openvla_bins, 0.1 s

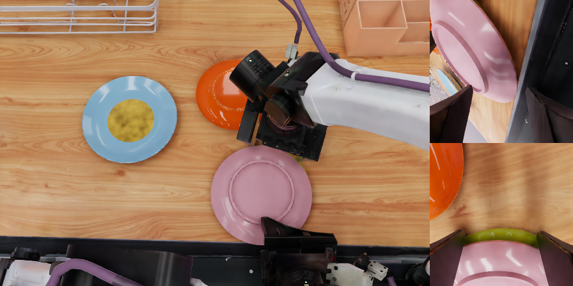R 111 3 723, 11 10 99, 95 28 -14, 84. L 90 156 653, 4 -42 91, 2 91 41, 58. Camera 698, -1 -35 -94

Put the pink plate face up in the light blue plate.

127 129 128 127 126 123 255 128 128 128 128 128 128 174
